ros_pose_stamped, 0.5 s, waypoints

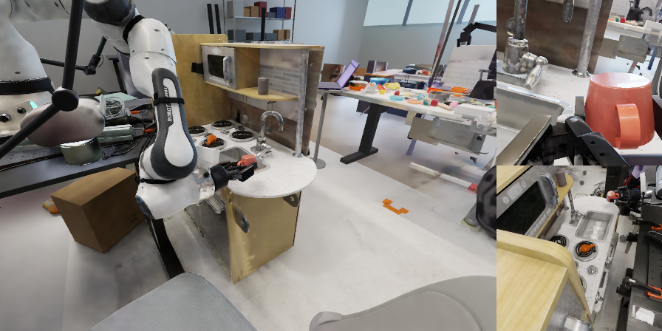R 531 -403 85, 98 21 -3, 21 -95 21, 56. Camera 186 -949 447, 46 74 -49, 85 -53 0
pose: {position: {x: 0.5306, y: -0.4026, z: 0.0854}, orientation: {x: -0.703, y: -0.152, z: -0.695, w: 0.001}}
gripper: {position: 0.0556}

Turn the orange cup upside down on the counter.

pose: {position: {x: 0.5359, y: -0.4070, z: 0.0753}, orientation: {x: -0.722, y: -0.072, z: -0.684, w: 0.069}}
gripper: {position: 0.0153}
